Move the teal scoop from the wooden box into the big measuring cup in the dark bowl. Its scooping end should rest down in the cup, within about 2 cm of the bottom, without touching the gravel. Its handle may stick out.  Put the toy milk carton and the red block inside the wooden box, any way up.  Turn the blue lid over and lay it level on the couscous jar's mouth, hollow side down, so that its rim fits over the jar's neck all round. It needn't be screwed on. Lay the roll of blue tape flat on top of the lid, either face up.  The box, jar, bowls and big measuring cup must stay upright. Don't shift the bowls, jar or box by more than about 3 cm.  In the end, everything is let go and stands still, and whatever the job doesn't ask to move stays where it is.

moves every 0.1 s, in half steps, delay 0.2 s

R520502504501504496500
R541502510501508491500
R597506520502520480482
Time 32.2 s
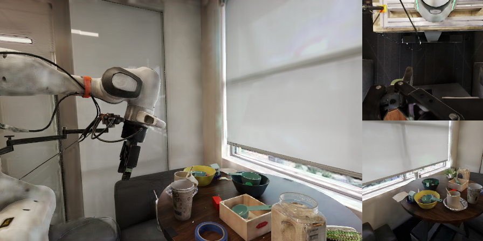C503 R449555383475595481457506590089e362496342

R646508527503532472482
R688506533503540465471
R707506535502544461481
R717506538502546461470
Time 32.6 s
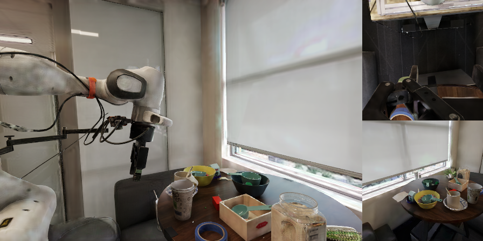C503 R461556386483598486466508594072e366494344

R719506539501548460480
R719508543501548460482
R717510546503548457491
R716512549503548457500
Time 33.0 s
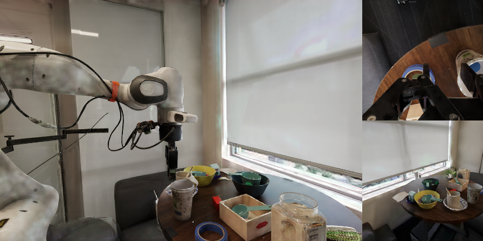C503 R490558392501600491489509599042e379489352

R716514549503550457500
R703514547503546459500
R690514545504544461500
R649508535503534470500
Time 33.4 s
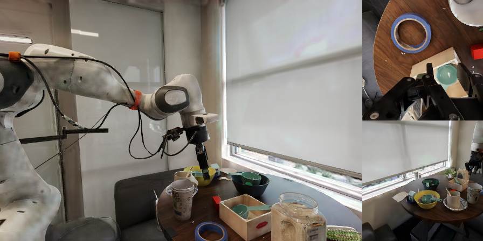C503 R520561399521597491515506599038e395487358

R614504527503526478500
R573494516501516485500
R544488506501510489500
R526486502500506494500
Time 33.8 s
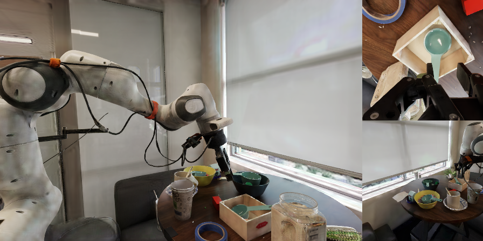C503 R540564404532594488531502595038e409487363

R518486498500502494500
R516488497
R514490497
R512492498
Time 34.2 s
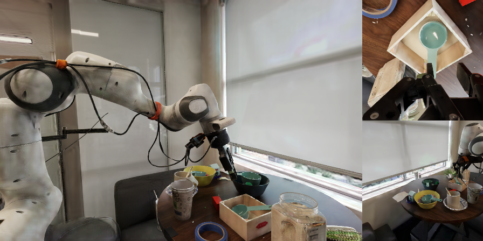C503 R543564405534593488533500594038e412488364

R508496499
R504500501
hold
hold
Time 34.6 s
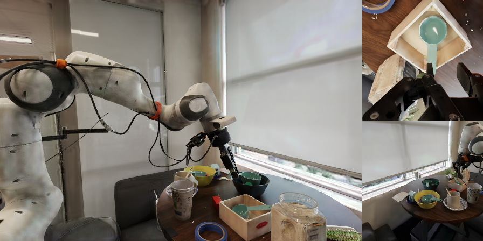C503 R544562404535593487534500594038e412488364

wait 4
R505510496501500502500
R509520495
R523548488503500508500
R537574484503498509500
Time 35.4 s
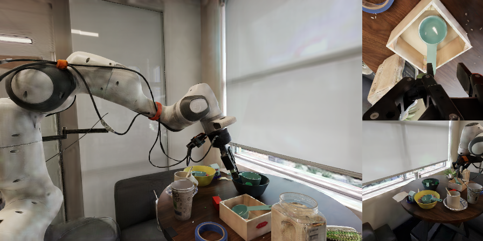C503 R544563404535593487534500594038e413488364

R547596478504498513500
R556608477505496515500
R554610480507494515500
R553606482507494515500
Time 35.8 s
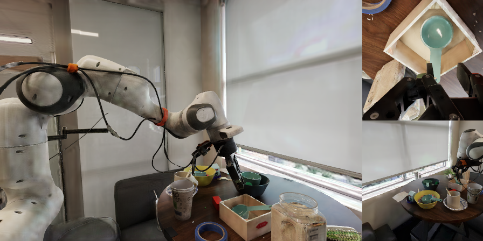C503 R549573402532594487535501594038e419490364

R539586491508494510500
R529568499506494506500
R515538506506494504500
R504514507503496503500
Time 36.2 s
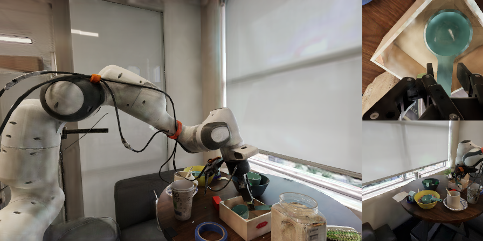C503 R556589398527596488535502594038e429494365

R500500506503496503500
R497494505
R495496504503496503500
R495498504503496503500
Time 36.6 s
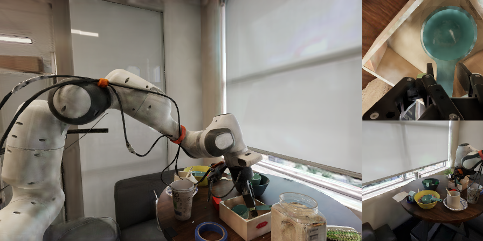C503 R558593398527596489534501594038e433495366

R494498502
R494498502
R494498502
R494498502
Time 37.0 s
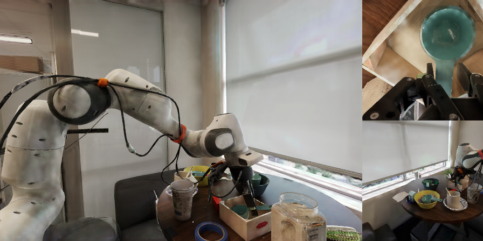C503 R558593398526596491533500594038e433495366

R494498502
R496498499
R497498497
R497498497
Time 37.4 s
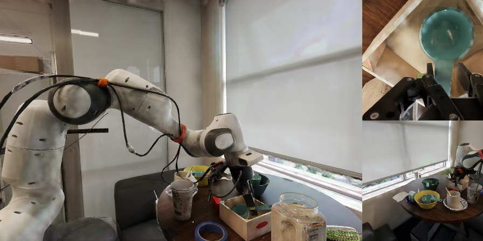C503 R558593399526596491532500595038e433495366

R497498497
R496498499
R496498499
R496498499
R496500499
R496502499
R496502499
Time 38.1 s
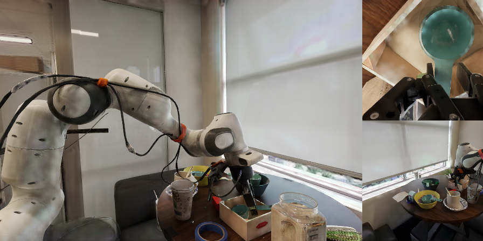C503 R558592399526596491533500595038e432495366

R496502499
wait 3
R498500501500500500462
R498500501500500500462
R498500501500500500465
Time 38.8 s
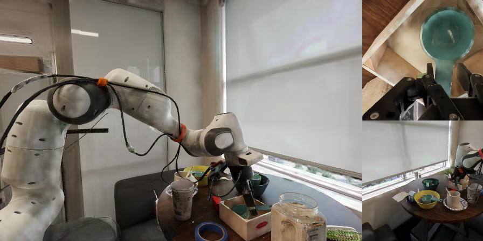C503 R557592398526596491533500595037e432495366

R500500500500500500475
R500500500500500500478
R500500500500500500478
R500500500500500500478
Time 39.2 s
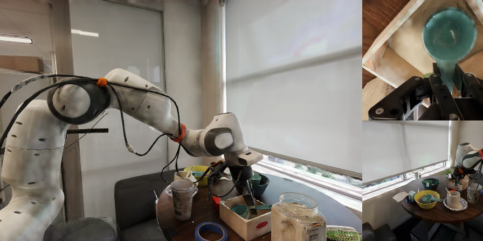C503 R557592398526596491533500595022e432495366

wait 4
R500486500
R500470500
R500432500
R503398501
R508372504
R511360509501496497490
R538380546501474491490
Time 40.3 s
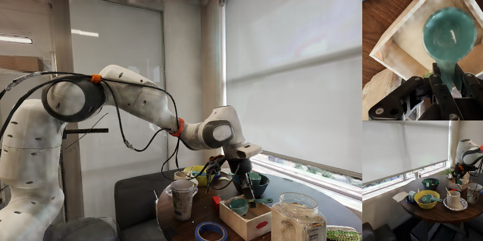C503 R556584398525596490533501594022e429494365

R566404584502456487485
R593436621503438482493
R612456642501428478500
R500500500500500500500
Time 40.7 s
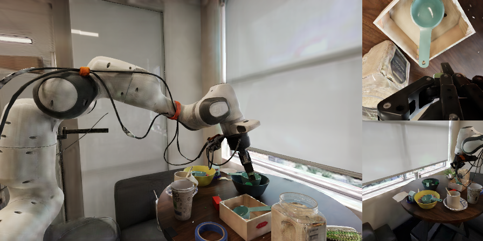C503 R559564404531595495521499598000e426492365

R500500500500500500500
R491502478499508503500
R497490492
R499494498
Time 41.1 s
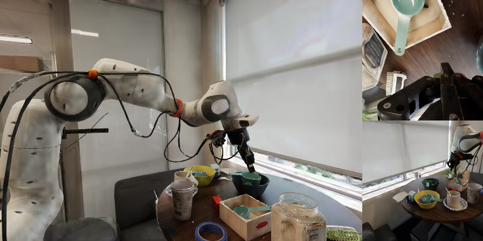C503 R562562412534594499507498600000e428493367

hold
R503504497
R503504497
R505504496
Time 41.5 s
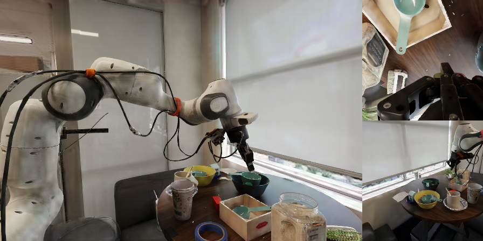C503 R561560412534594499507499600000e427493367

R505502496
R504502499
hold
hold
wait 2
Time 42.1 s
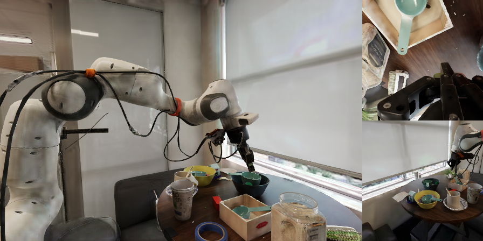C503 R561561411534594499508499600000e427493367

hold
R504502499
R500510494500504500500
R497518486500506500500
R487542468501516504519
R480560452502526506519
R473578437500532506535
R469584432500536506525
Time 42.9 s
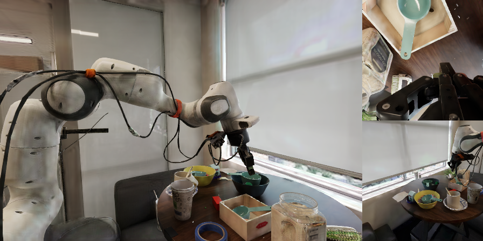C503 R560564409532595497511499599008e428493367

R481586441501530504516
R491584453500522500507
R506582468499514496500
R518584479499508496500
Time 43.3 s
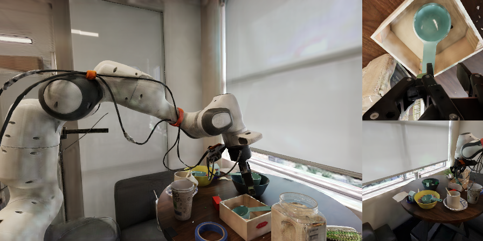C503 R556578400525597493526500596038e428493366

R523570488498504494500
R527556491
R523532492498502494500
R517512494
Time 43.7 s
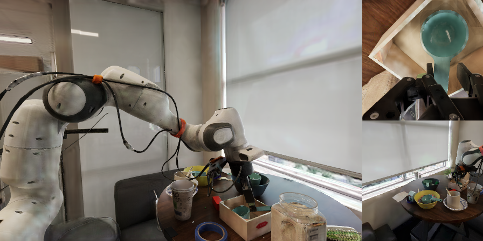C503 R556590397524597492530500595038e431494366

R515500495
R513494496498502494500
R513494496498502494500
R513494496498502494500
